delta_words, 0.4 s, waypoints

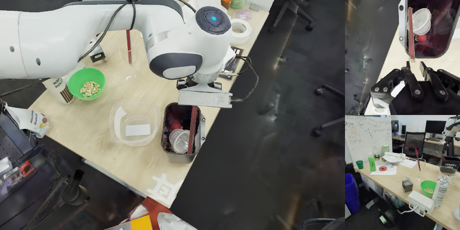R 85 625 386, 1 99 11, -100 0 9, 30. Camera 845, 1 89 46, 100 -1 0

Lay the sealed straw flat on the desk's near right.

R down 37 away 1 tipaway 0 open 1
